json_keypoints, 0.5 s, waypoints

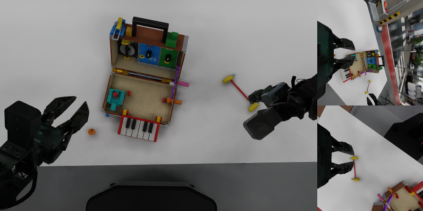R 445 -303 53, 8 6 -100, 79 61 10, 29. L 417 182 197, 69 -30 -66, -39 -92 1, 25. Camera 303 -1 843, 17 -1 -98, 2 -100 2
{"right": {"points": [435.2, -309.7, 172.1, 425.5, -317.9, 50.3, 463.6, -288.2, 55.0]}, "left": {"points": [335.2, 218.4, 277.1, 408.6, 161.6, 197.7, 426.3, 203.3, 197.2]}}

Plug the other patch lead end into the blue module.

{"right": {"points": [393.1, -319.1, 157.7, 414.3, -300.3, 38.6, 458.7, -293.3, 57.6]}, "left": {"points": [385.2, 67.9, 212.2, 446.9, -11.5, 142.8, 475.1, 24.5, 141.9]}}
